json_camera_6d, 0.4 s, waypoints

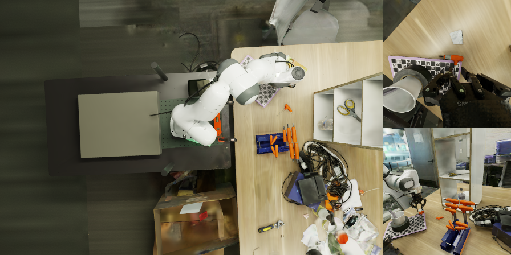R 553 -284 1895, 4 -5 100, 82 58 0, 30. Camera 1996, -4 1 -100
{"arm": {"position": [0.553, -0.284, 1.895], "rotation": [0.575, -0.816, -0.060, 0.817, 0.577, -0.005], "gripper": 0.030}}

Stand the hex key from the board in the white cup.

{"arm": {"position": [0.558, -0.282, 1.946], "rotation": [0.633, -0.773, 0.038, 0.774, 0.633, -0.022], "gripper": 0.030}}
